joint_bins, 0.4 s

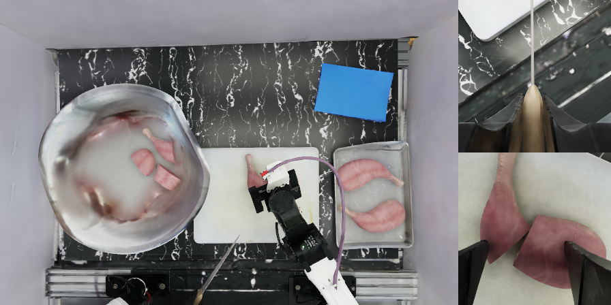R joints 30 93 55 -15 3 8, 338 -116 63, 55 26 -80, 39 -92 -3, 83. L joints -111 64 42 -56 -49 -72, 25 92 106, 65 -41 -64, -54 -84 -1, 20. Camera 455 0 852, -2 1 -100, 0 -100 -1

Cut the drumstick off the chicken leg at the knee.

130 128 125 137 129 122 242 128 128 128 128 128 128 0
